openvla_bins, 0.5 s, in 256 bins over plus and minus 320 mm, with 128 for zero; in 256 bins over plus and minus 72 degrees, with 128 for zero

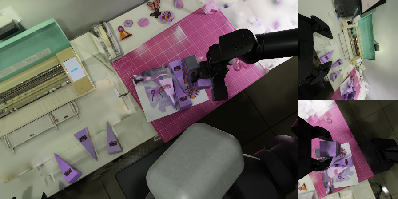R 221 -82 1064, -2 20 98, -99 11 -4, 60. L -399 313 854, -12 -64 76, 99 -14 4, 92. Camera 1140, 0 -21 -98

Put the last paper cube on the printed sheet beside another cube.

130 142 124 128 125 106 161 128 128 128 128 128 128 255
